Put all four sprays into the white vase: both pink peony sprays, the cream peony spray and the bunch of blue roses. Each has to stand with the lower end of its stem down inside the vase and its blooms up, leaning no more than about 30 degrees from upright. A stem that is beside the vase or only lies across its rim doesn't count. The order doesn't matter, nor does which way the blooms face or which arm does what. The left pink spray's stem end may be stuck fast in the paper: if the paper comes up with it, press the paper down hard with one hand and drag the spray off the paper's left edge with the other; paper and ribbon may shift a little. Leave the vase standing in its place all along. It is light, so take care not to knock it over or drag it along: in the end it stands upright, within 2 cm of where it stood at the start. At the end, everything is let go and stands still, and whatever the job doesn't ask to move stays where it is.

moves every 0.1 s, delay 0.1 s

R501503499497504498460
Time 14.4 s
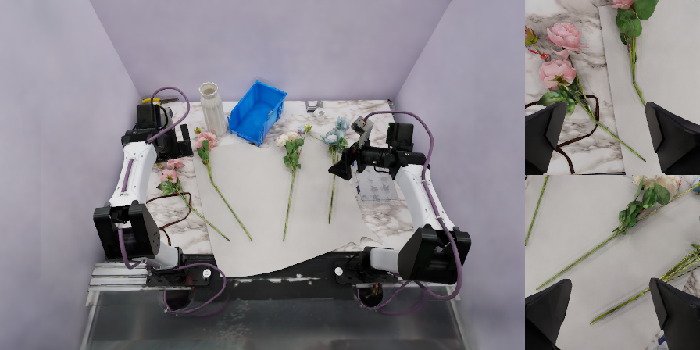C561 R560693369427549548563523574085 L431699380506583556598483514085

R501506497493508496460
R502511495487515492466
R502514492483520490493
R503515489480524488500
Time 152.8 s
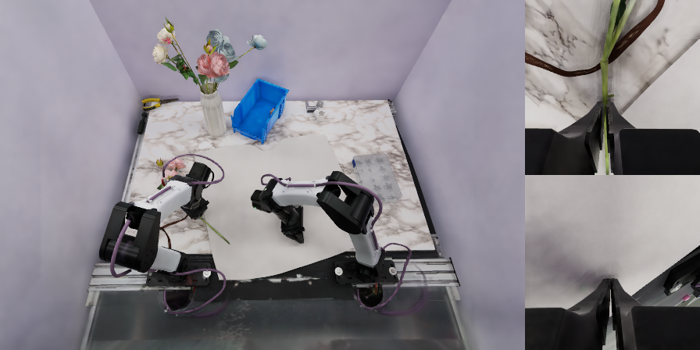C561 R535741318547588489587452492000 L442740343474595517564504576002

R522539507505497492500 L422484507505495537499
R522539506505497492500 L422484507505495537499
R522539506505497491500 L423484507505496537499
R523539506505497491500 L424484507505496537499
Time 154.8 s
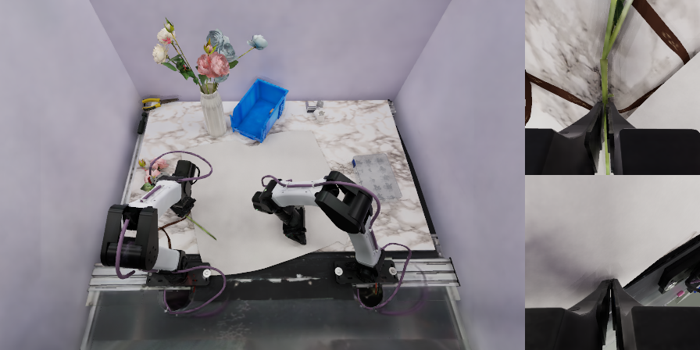C561 R537741316550585487586449493000 L428740345462591517560510580002

R513539512509498496500 L435481505503499534499
R513539512509497496500 L434481505504499534499
R516545513509497495500 L438482503503498532499
R515543513509498495500 L454485501502499524499
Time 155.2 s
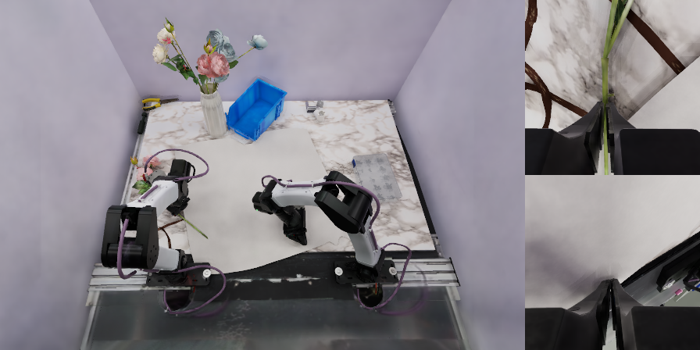C561 R540741315553583485584445495000 L421739346453586518559515579002

R506541516511498499500 L452484503503498524499
R499541520512498503500 L449483503503498525499
R494541522513498505500 L447483504503498525499
R491541523514498506500 L447482504503498526499
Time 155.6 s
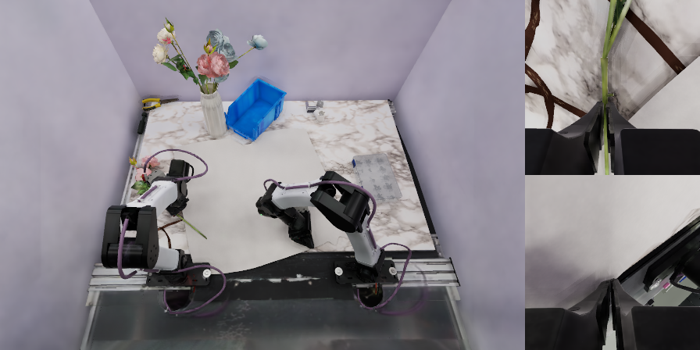C561 R544741313559578482579439498000 L420739346453586518559516579002

R490541524514498507500 L449482503503498526499
R490541524514498507500 L451482503503498527499
R490541524514498507500 L451482503503498527499
R490541524514498507500 L452482502503498528499
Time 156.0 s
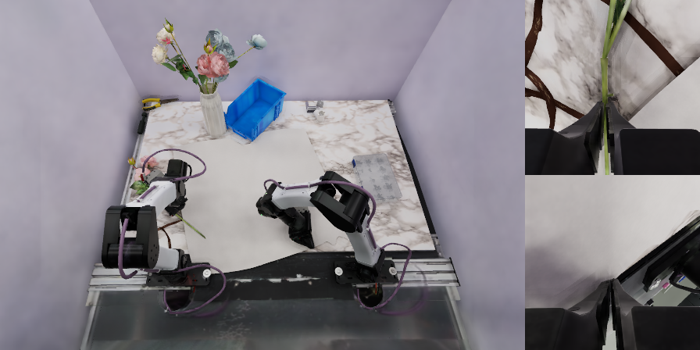C561 R544741313559578482579439498000 L419739347453586518559515580002

R490541524514498507500 L452482502503497528499
R490540524515498507500 L452482502503497529499
R490540524515498507500 L452482502503497529499
R490540524515498507500 L452481502503497530499
R490540524515498507500 L452482502503497530499
R490540524515498507500 L452482502503497530499
R490540524515498507500 L452482501503497530499
R490540524515498507500 L452481501503497530499
R490540524514498507500 L452481501502497530499
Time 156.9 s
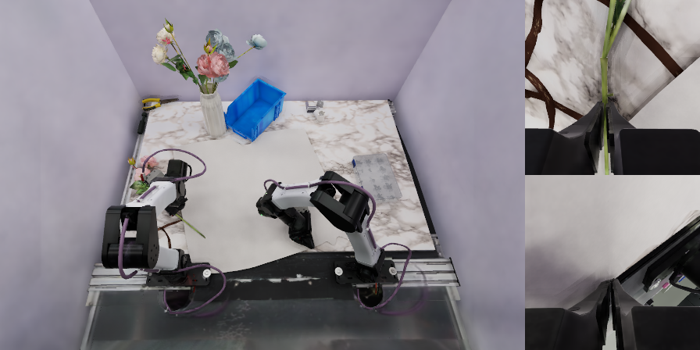C561 R544741313560578482579439498000 L419739347452586519559515580002

R490540524515498507500 L452481501502497530499
R490540524515498507500 L452481501502497529499
R490540524515498507500 L452481501502497529499
R490540524514498507500 L453481501502497529499
R490540524514498507500 L453481501502497529499
R490540524514498507500 L453481501502497529499
R490540524515498507500 L453482501502497529499
R490540524515498507500 L453482501502497529499
R490540524514498507500 L453482501502497529499
R490540524514498507500 L453482500502497529499
R490540524514498507500 L453482500502497529499
R490540524515498507500 L453482500502497529499
R490540524515498507500 L454482500502497529499
R490540524514498507500 L454482500502497529499
R490540524514498507500 L454481500502497528499
R489540524514498507500 L452481501502497528499
R489540524514498507500 L450481501502497528499
R490540524515498507500 L448481501502497528499
R490540524514498507500 L447481501502497528499
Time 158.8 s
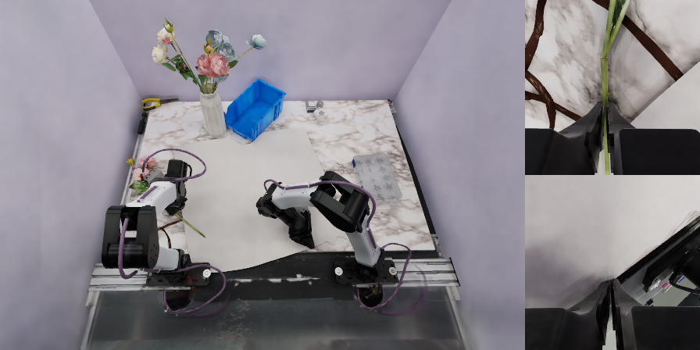C561 R544741313560578482579439498000 L418739347451585519558515580002

R490540524514498507500 L445480501502497528499
R489540524514498507500 L444480501501497528499
R489540524515498507500 L443479502501498528499
R489540524515498507500 L443479502502498528499
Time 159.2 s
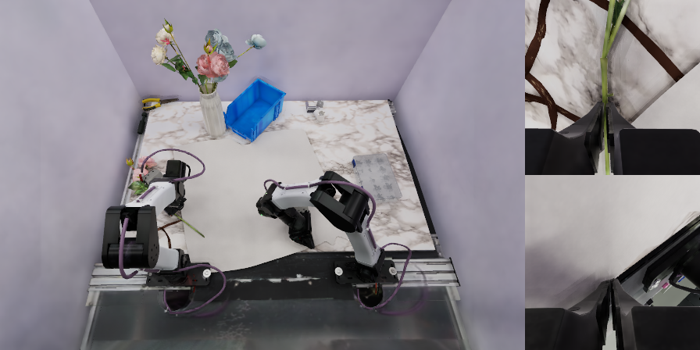C561 R544741313560578482579439498000 L417739347451585519558516580002

R489541524515498507500 L446479502502498528499
R489541524515498508500 L451480501501498527499
R489540524515498508500 L453479501501498527499
R489540524515498508500 L453479501501498527499
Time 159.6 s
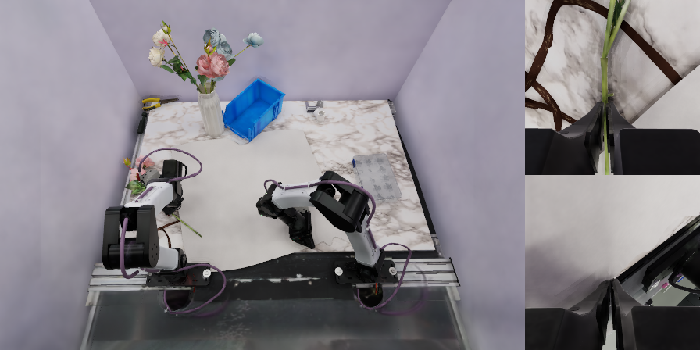C561 R544741313560578482579439498000 L415739348450584519558516580002

R489540524514498508500 L454479501501498526499
R488540524515498508500 L454479501501498526499
R489540524515498508500 L454479501501497526499
R488540524515498508500 L454479501501497526499
R488540524515498508500 L454479501502497526499
R488540524515498508500 L454479501501498526499
R488540524514498508500 L454480501501498526499
R488540524514498508500 L454480501501498526499
R488540524515498508500 L455480501502498526499
R488540524515498508500 L455480501502498526499
R488540524515498508500 L464483500501498521499
R488540524515498508500 L474487500501498517499
R488540524514498508500 L483491499501499512499
R488540524514498508500 L492495499500499508499
R488540524515498508500 L499498498500500504499
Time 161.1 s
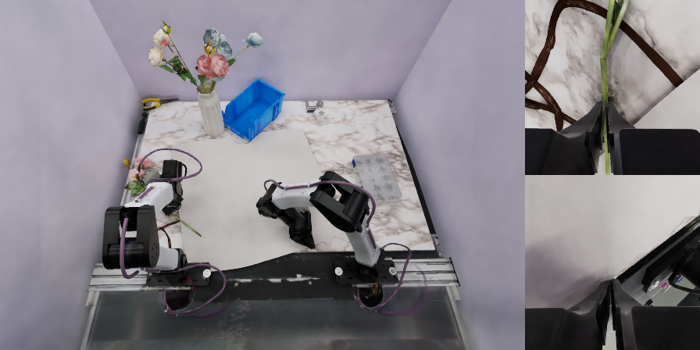C561 R544741313560578482579439498000 L414739348449584519557516581002

R488540524515498508500 L507501498500501500499
R491528517510499506500 L505501498
R494517510506500504500 L504501498
R494505506503500503500 L502501498
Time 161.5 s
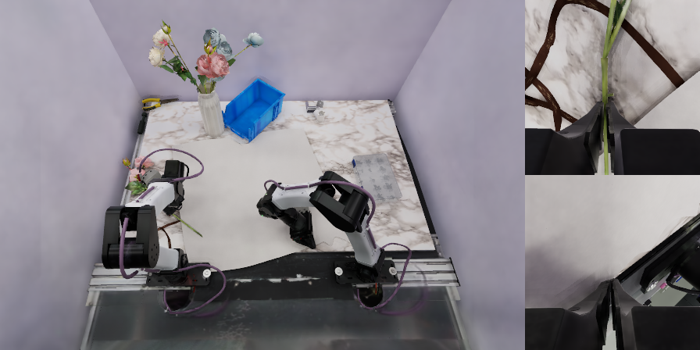C561 R545741313561577482578438498000 L415739347448583519556516581002

R496494501501500502500 L502501498
R490485504 L502501498
R485476507501501503500 L501501498
R485476507501501503500 L501501498
R492479503 L501501498
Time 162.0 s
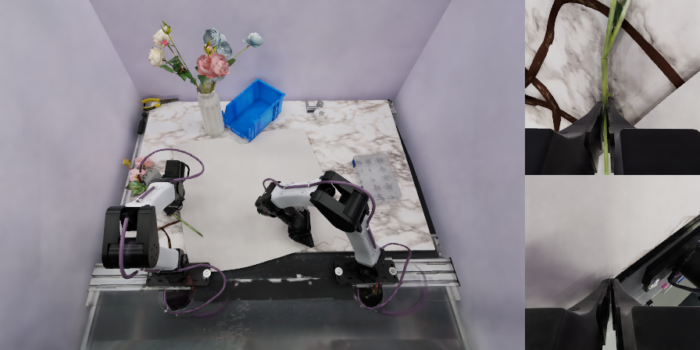C561 R541739315558580484580441497000 L415739348448583519556516581002

R501484497 L501501498
R503486496 L501501498
R502487497 L500501497
R501487498 L500502497
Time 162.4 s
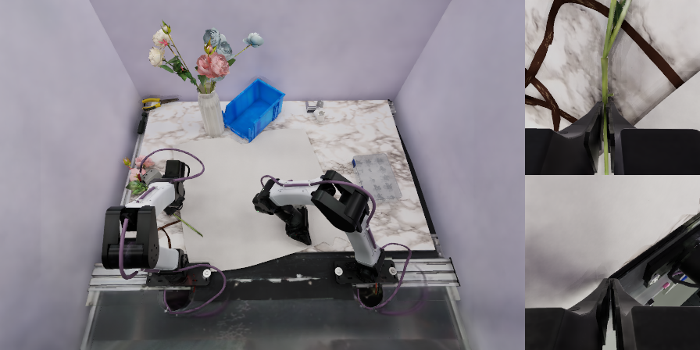C561 R541738315559579483580440498000 L416739348448583520556516581002

R500489498 L500502497
R499491499 L500503497
R498494500 L500503497
R498497500 L500503497
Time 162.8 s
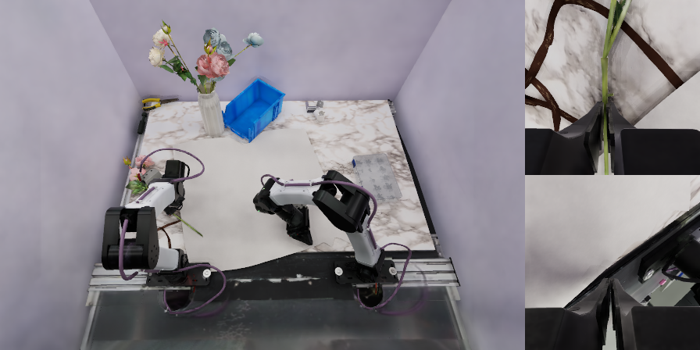C561 R542735315560578482579439498000 L416739348448583520557516581002

L500502498
hold
hold
hold
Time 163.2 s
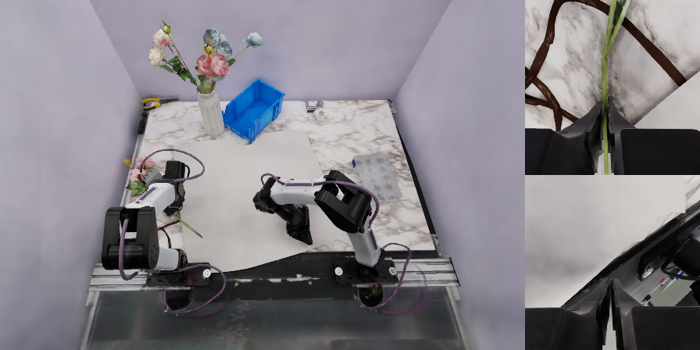C561 R542735315559579482580439497000 L416739347448583519557517580002

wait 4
R494502500502500503500 L506501497
R488502500503500507500 L511501494
R482502500505500510500 L516501491500500499499
R476502500506500513500 L518500489500498498499
R473502499507500514500 L518499488500497496499
R472502499507500515500 L519499487500496494499
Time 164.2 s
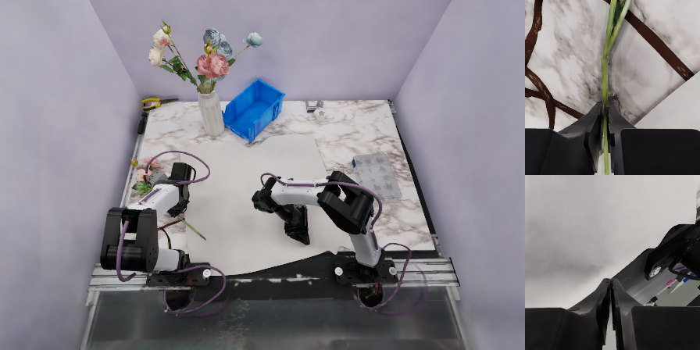C561 R538735314553583485584446494000 L421740346450584521560516578002

R472503500507500515500 L521500487500496492499
R472503500507500516500 L524501487500496490499
R472504500507500515500 L526502489500496489499
R473504499506500514500 L528502490499496488499
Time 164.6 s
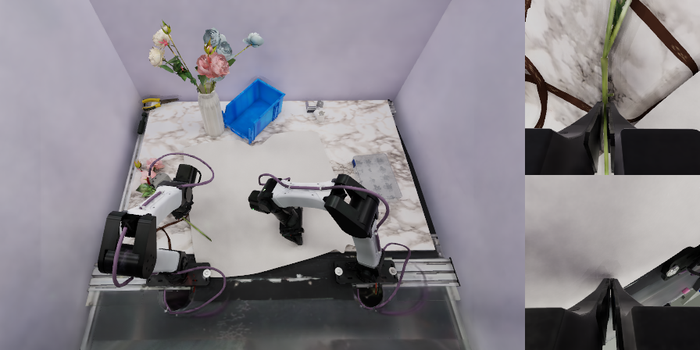C561 R531735314542590490590457491000 L426739344454586522560511579002

R480505499505500510500 L528503492499496488499
R486506500503500508500 L528503493498496488499
R491505500502500505500 L529502494498497487499
R494504500502499504500 L530501495498497487498
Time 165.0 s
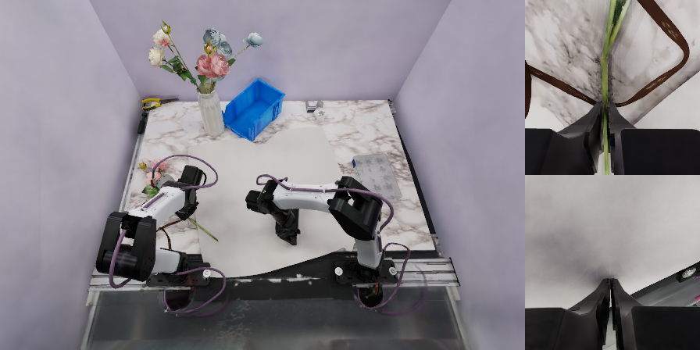C561 R527735314536593492592463489000 L431739344458588523559508580002

R496503499501499503500 L526501496498497488498
R496503499501499503500 L522501497498497489498
R497503499 L518501497498497490498
R499503498 L517500498498497490498
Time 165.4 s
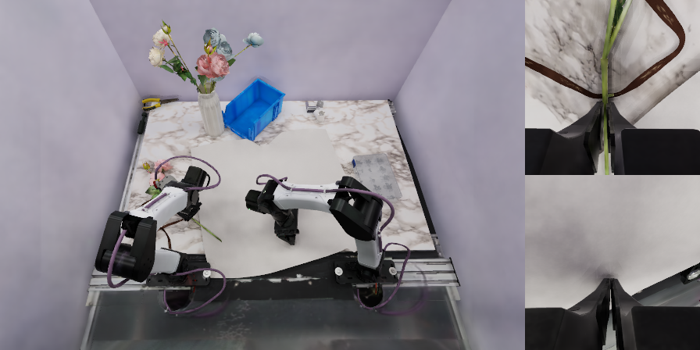C561 R526736315534594493593465488000 L433740343460589523559506580003

R501502498 L516500497498498490498
L516500497498498491498
L514500497497499492498
L511500498498499494498
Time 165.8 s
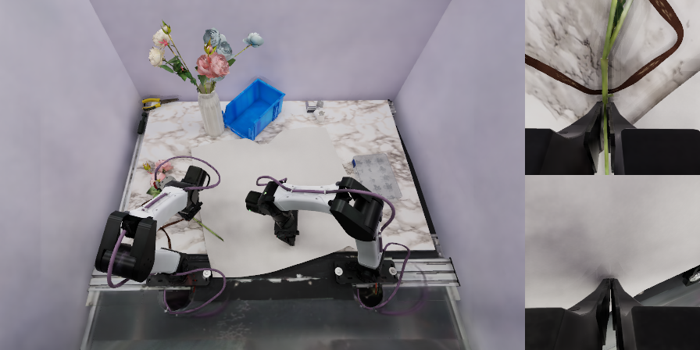C561 R526736314534594493593466489000 L436740343463590522558504582003

L507500499498500496498
L503500501
hold
L499500502
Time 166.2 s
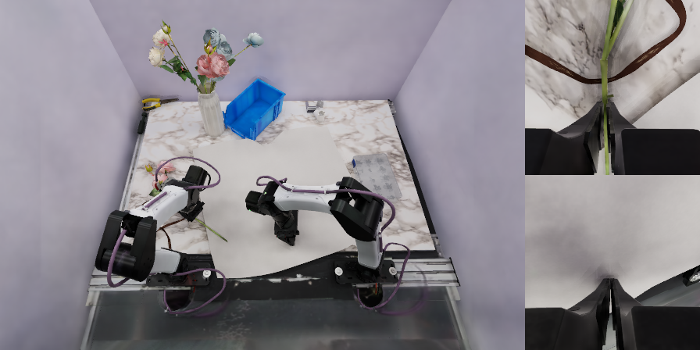C561 R526736314534594494593466489000 L438740342467592520557503582003

L498500502
L498500502
L498500502
L498500502
L498500502
L498500502
L498500502
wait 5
R500501500 L499500499498500503499
R500502500 L499500497494500505499
R500505500 L499500496492500507499
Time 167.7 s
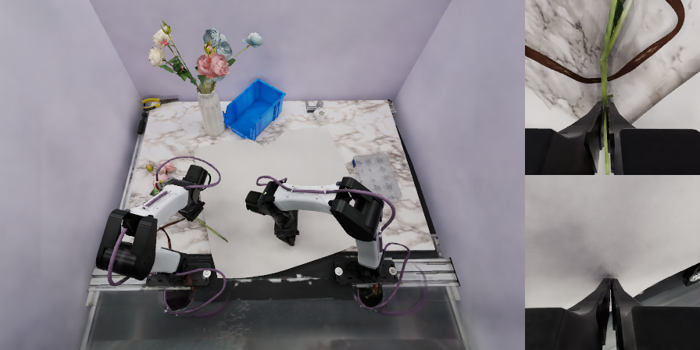C561 R526736314534594494593466489000 L438740343467593519558504581002

R500509500 L499500494491499507499
R500513500 L498499493494498505499
R498517501 L497499493496497504499
R497518502 L497499492497497503499
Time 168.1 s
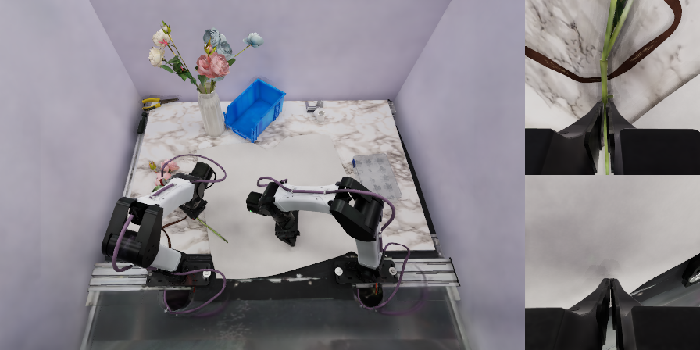C561 R527737314534594493593465489000 L439740343463592514560511580002

R496518502 L497499492497497502499
R497523504501500500500 L496499493498497502499
R497527506502500499500 L496499493498497502499
R497533508503500499500 L496499494498497502499
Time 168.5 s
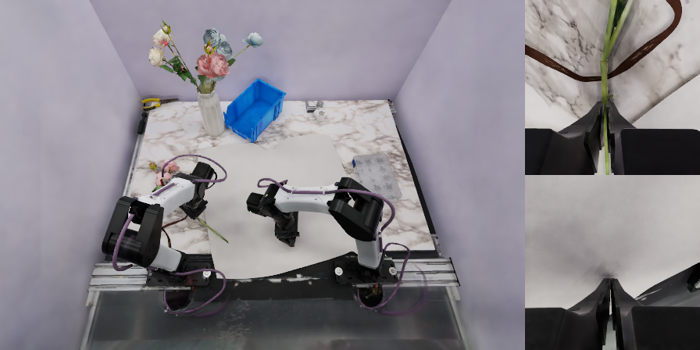C561 R527740314532594494594467489000 L439740343463592513559512580002

R496535510505500499500 L497499495
R499536511506500498500 L491498496499498504498
R502540511506500497500 L485497494500496507499
R506542511506500495500 L478496493500495510499
R509544511506500494500 L473495491500494513499
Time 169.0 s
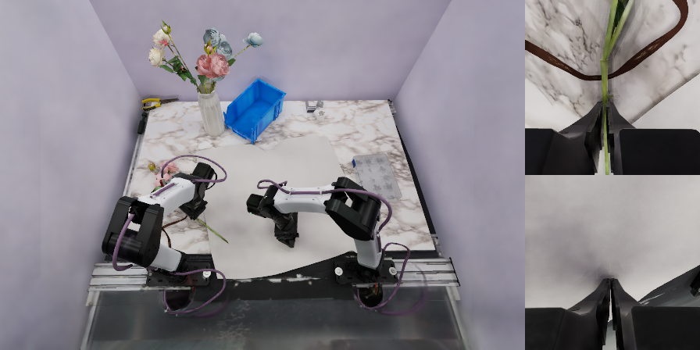C561 R527741314533594494594467489000 L439740342462592513558513581002

R511546511507499493500 L467493489500494516499
R513548511507499492500 L461492488500493519499
R514548512507499492500 L456490486500493521499
R517549512507499490500 L450488485500493524499
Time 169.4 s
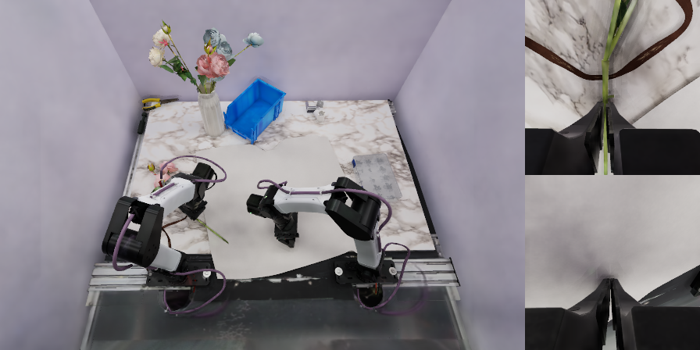C561 R527741314533594494594467489000 L438740342461592512555513582002

R516548512507499491500 L451489486500494524499
R516547512507499491500 L452489487500495523499
R515546513508499492500 L453489489500496523499
R515546513508499492500 L454489489500497523499
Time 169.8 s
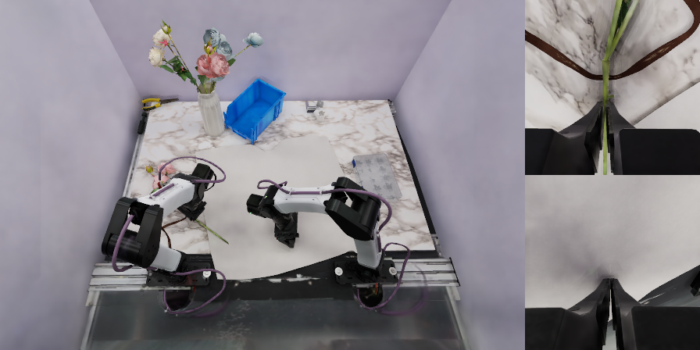C561 R526741314532594493594467489000 L438740341461591510553513584002

R515546513508499491500 L454488490500497523499
R515546513508499491500 L454489491500497523499
R515546513508499491500 L454488491500497523499
R515546513508499492500 L455488491500497523499
R515546513508499492500 L455488491500498523499
R515546513508499491500 L455488492501498523499
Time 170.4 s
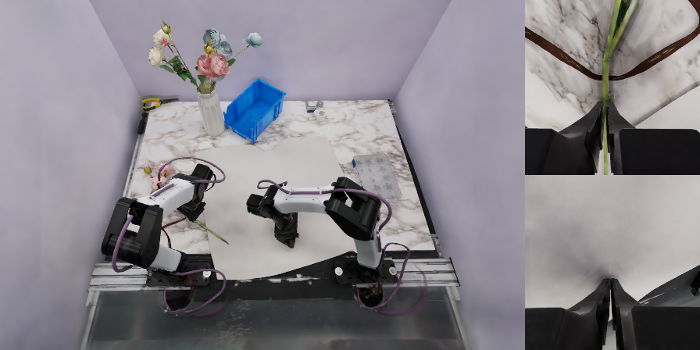C561 R526741314532594493594467489000 L437740340460591510552514584002

R516546513508499491500 L456488492501498523499
R515546513508499491500 L456489493501498523499
R515546513508499491500 L456489493501498522499
R515546513508499491500 L456488493501498522499
R519549514508498490500 L457490492500498522499
R522552514509498489500 L457491491500498522499
R524554514509498488500 L453490490500497524499
R527555513509498487500 L450489489500497525499
R529556513509497486500 L446488487500496527499
R532557513509497485500 L443487486500496529499
R533557513509497484500 L440486485500495531499
R534557513509497484500 L437485484500495533499
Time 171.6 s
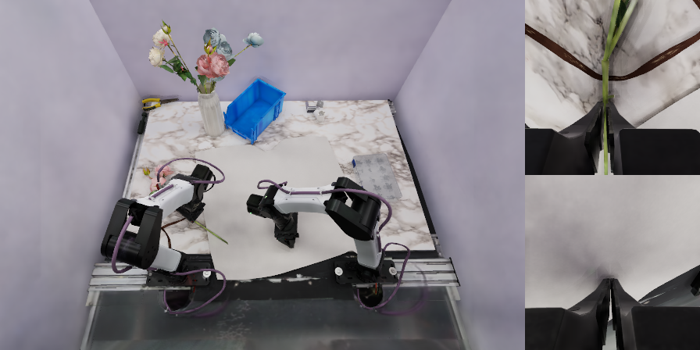C561 R526741314532594493594467489000 L437740340460591509552514585002

R534557513509497484500 L434484483500494534499
R534557513509497484500 L430483483500494536499
R534557512509497484500 L431483483499495536499
R534557513509497484500 L432483484499496536499
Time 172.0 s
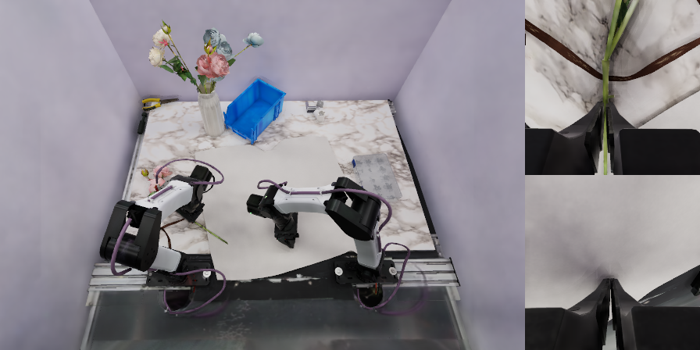C561 R526741314532594493594467489000 L436740339460591509549513586002

R534557513509497484500 L432483485499496536499
R534557513509497484500 L433483485499496536499
R534557512509496484500 L433483486499497536499
R534557513509496484500 L433483486498497536499
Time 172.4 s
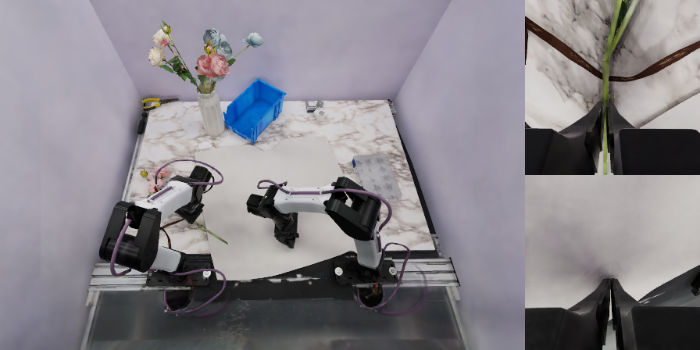C561 R526741314532594493594467489000 L436740338460591509548513587002

R534557513509497484500 L433483486498497536499
R535557513509497484500 L433483486498497536499
R534557513509496484500 L433483486498497536499
R534557513509496483500 L433483486498497536499
R534557513509496484500 L433483486498497536499
R535557513509497484500 L433483487498497536499
R500500500500500500500 L434483487499498536499
L434483487499498536499
R501502500 L434483488499498536499
R505507501500500496500 L450485492499499527499
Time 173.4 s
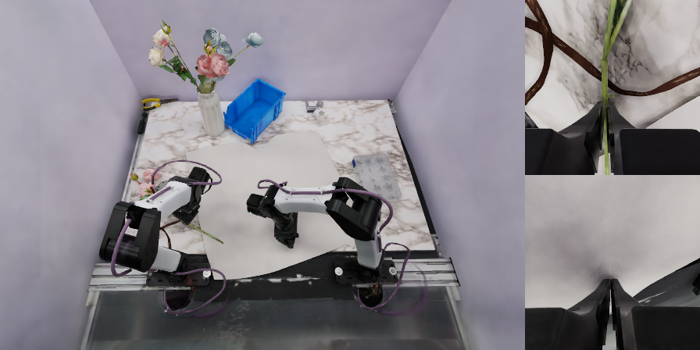C561 R526741313531595492594468489000 L426739336444583505542523588002

R505507502500500497500 L472488498501502517499
R505507502501500497500 L482490504502503513499
R505508503501499496500 L485491505503503511499
R505508503501499496500 L488492505502503509498
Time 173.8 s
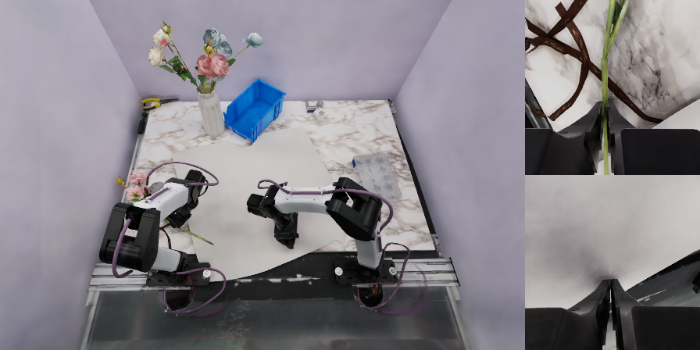C561 R526741313531595491594469489000 L421738334437578504539527588003

R505508503501499496500 L491494504502502507498
R505508504502499496500 L494496504501502505498
R505508504502499496500 L496497503501501503498
R505508504502500497500 L498498503
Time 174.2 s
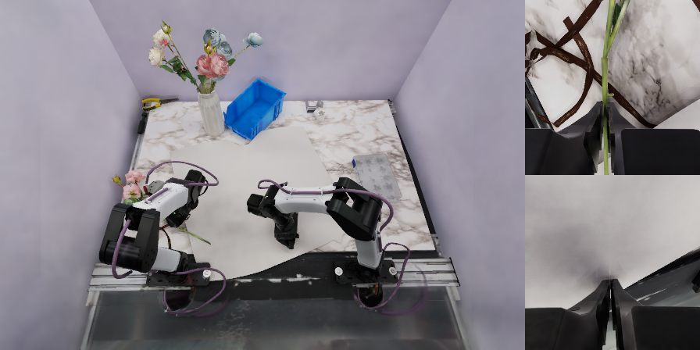C561 R526741313531595491594468489000 L419736335434575506539528588003

R504508504502499497500 L499499502
R505508504502499497500
R505508504502499497500
R504508504502499497500
R504508504502499497500
R505508504502499497500
R507500504502499496500
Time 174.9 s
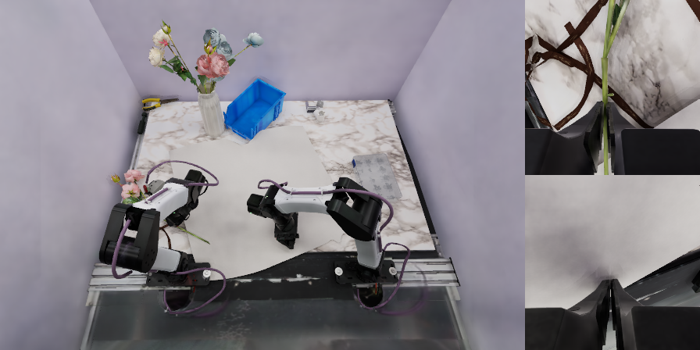C561 R526741313531595491594468489000 L419736335433574506539528588003

R509492504502499496500
R517492505502499495500 L506502500499500498498
R523493506503499495500 L514505500498500494498
R527494507503499496500 L524510499497499488498
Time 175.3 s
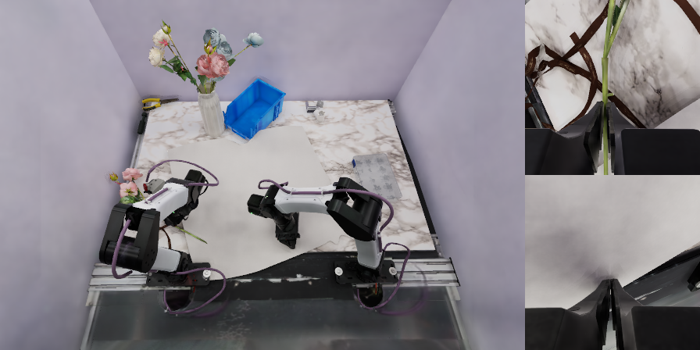C561 R529740312534594492593466489000 L417735336429570508539531587002

R528494506502499496500 L531513499496498485498
R520495507502499497500 L535513500495497482498
R511496506 L539514501495496480498
R506497505 L542514501495495478498
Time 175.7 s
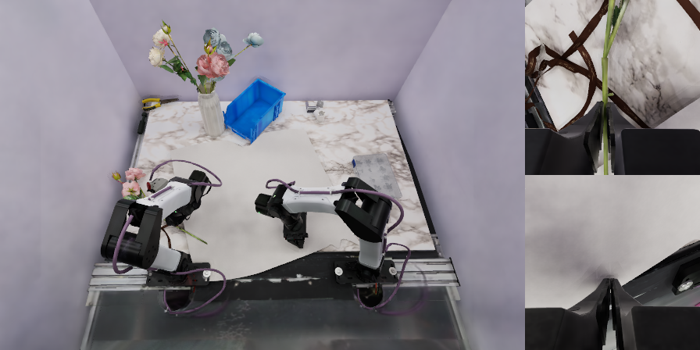C561 R534739313536593493593464489000 L419735336428570508541533585003

R505497504 L545515499494494476498
R504497504 L547515498493494474498
R504498503 L549515497493494473498
R503498503 L550515496492494473498
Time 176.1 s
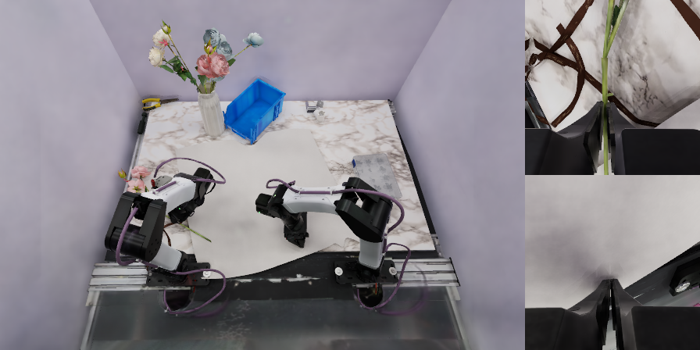C561 R535739313537593493592463490000 L422736338431572507543533584003

R502498503 L552515496492494473498
R501505502 L546514494492493475498
R500511501 L541512492493493476498
R500516500 L536511491494493478498
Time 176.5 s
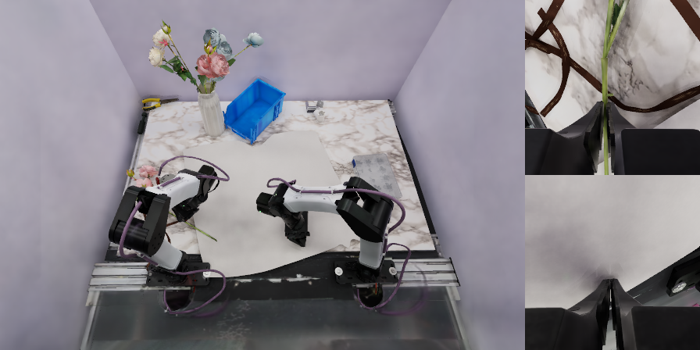C561 R536739314538592494592462490000 L427737339436577505545533583003

R498519501 L534510491494493479498
R496524504502500501500 L533509492495493480498
R496528507503500501500 L533509492495493480499
R499534508504500499500 L531509492495494481499
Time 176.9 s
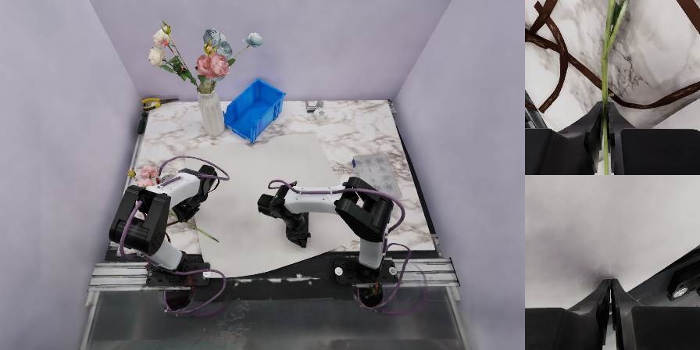C561 R537740314538592494592462490000 L428738339438578503545532583002

R500541510505500499500 L530509492495495482499
R500544511506500499500 L528508495497497481499
R500548512508501499500 L526507499499500480498
R500551514509501499500 L525505504502504481498
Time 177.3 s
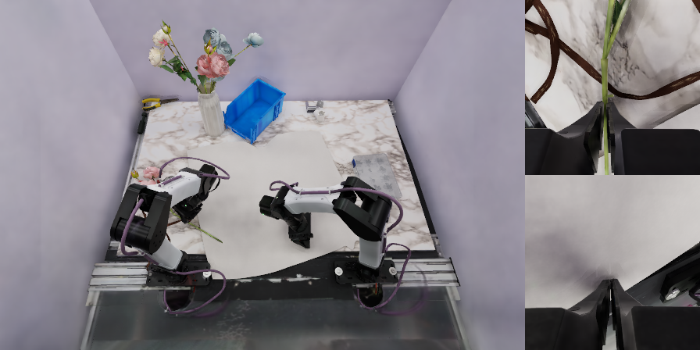C561 R541741313542590493590457492000 L432739338444583500545531584003

R500500500500500500500 L500500500500500500498
R500500500500500500500 L500500500500500500498
R497499500 L497500498
R497501501 L497501498
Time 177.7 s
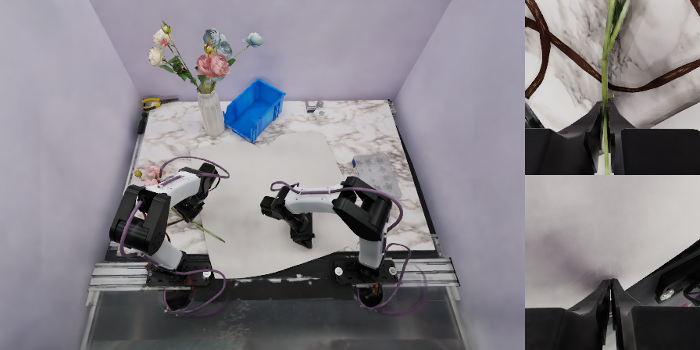C561 R542741313544590494589456492000 L433739339446584501546528584002

R497502501 L497502497
R497502500 L498502497
R493510503502501502500 L498502497
R489519507504501504500 L498502497
R489521507504501504500 L498502498
R485529511505501505500 L498502498
R483536514506501506500 L498502498
R480542516507502507500 L499502498
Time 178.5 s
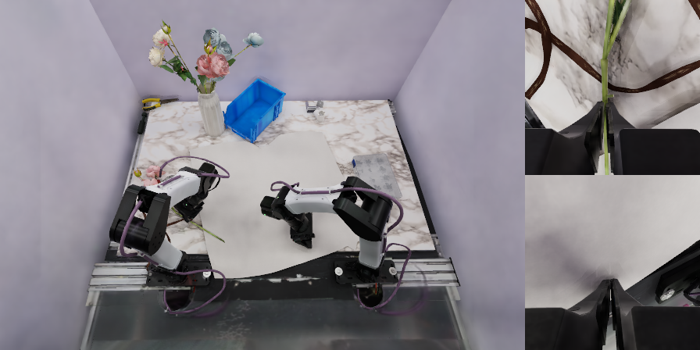C561 R542741313544590494589456492000 L433739339446584501546528584002

R479544517507502507500 L499501497
R478549520508502507500 L499501497
R476553521509502508500 L499500497
R475557523510502509500 L499500497
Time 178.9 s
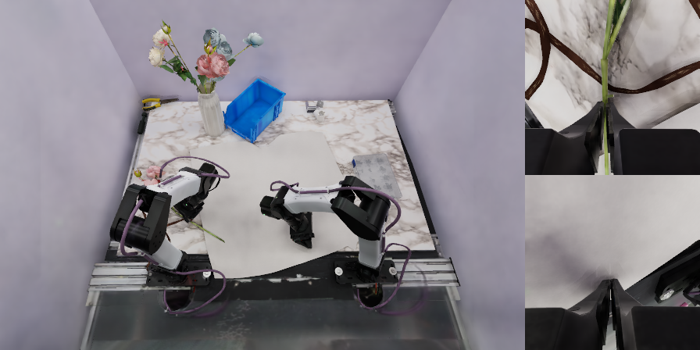C561 R542741313545589492589455493000 L433739339446584501546529584002

R473560525512502510500 L499500497
R472560526513502511500 L499500498
R472563527514503511500 L499499498
R471563527514503512500 L499499498
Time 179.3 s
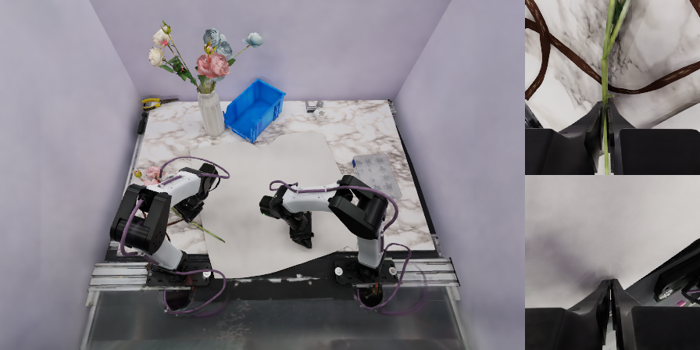C561 R542741313546588491588454494000 L433739339446584501546528584002

R471564527514503512500 L499499498
R471564527515503513500 L499499498
R471564527515503513500 L499499498
R470564528515503513500 L499499498
